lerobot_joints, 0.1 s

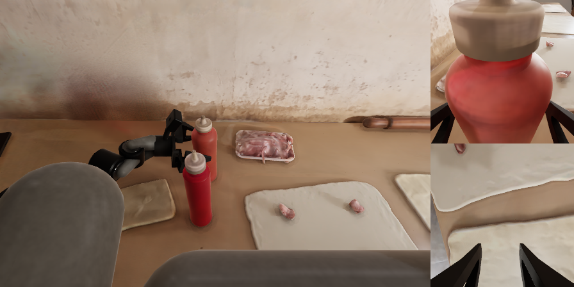R joints -49 108 -77 -92 11 -31 -49, 238 -500 130, 4 25 -97, 99 -15 1, 37. L joints 5 54 -9 -117 33 -1 -60, 474 93 139, 18 -96 -21, -98 -19 -1, 89. Torso joints 707. Base. Camera 65 61 573, 70 0 -72, 0 -100 0
{"right_j1.pos": -48.7, "right_j2.pos": 108.3, "right_j3.pos": -77.0, "right_j4.pos": -91.5, "right_j5.pos": 10.6, "right_j6.pos": -30.7, "right_j7.pos": -48.7, "right_grip.pos": 41, "left_j1.pos": 4.7, "left_j2.pos": 53.7, "left_j3.pos": -8.8, "left_j4.pos": -116.6, "left_j5.pos": 33.3, "left_j6.pos": -0.8, "left_j7.pos": -59.6, "left_grip.pos": 99, "t1.pos": 707.1, "forward.pos": 0.0, "left.pos": 0.0, "turn_left.pos": 0.0}

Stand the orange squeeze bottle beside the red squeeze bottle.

{"right_j1.pos": -48.7, "right_j2.pos": 108.3, "right_j3.pos": -77.0, "right_j4.pos": -91.5, "right_j5.pos": 10.6, "right_j6.pos": -30.7, "right_j7.pos": -48.7, "right_grip.pos": 42, "left_j1.pos": 4.7, "left_j2.pos": 53.7, "left_j3.pos": -8.8, "left_j4.pos": -116.6, "left_j5.pos": 33.3, "left_j6.pos": -0.8, "left_j7.pos": -59.4, "left_grip.pos": 100, "t1.pos": 707.1, "forward.pos": 0.0, "left.pos": 0.0, "turn_left.pos": 0.0}
